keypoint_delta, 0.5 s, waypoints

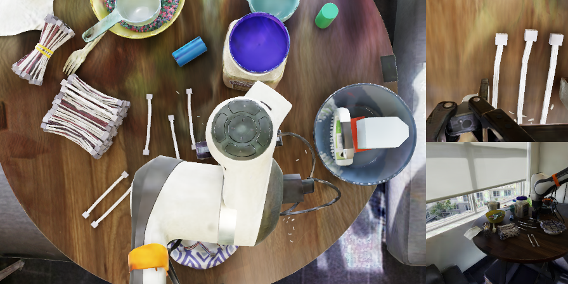R 22 841 31, 2 100 -3, -99 1 -15, 70. Camera 852, -3 100 5, 100 3 0

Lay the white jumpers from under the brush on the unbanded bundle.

R503505502492501502500499515
